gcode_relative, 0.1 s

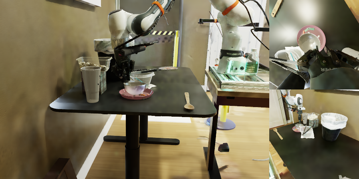R 582 335 101, -11 -12 -99, 64 75 -16, 34. Camera 328 1552 388, 16 -95 -27, -99 -17 0

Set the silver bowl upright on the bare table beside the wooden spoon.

G91 G1 X-0.5 Y-0.3 Z-3.9 A0.0 B0.0 C0.0 S33.9
